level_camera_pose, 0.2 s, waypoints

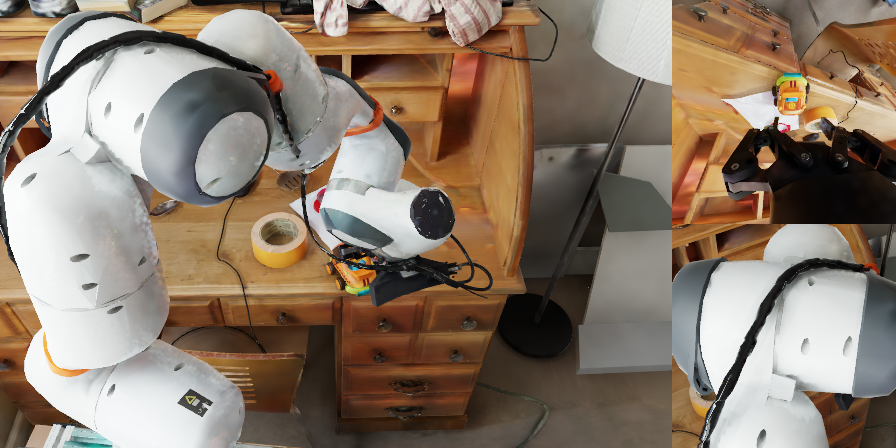R 50 828 702, -23 82 52, -93 -2 -37, 71. Camera 957, 0 73 68, 100 0 0
R512707426477582552407498463071

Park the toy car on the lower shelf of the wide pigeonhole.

R517709421472577557410501456071
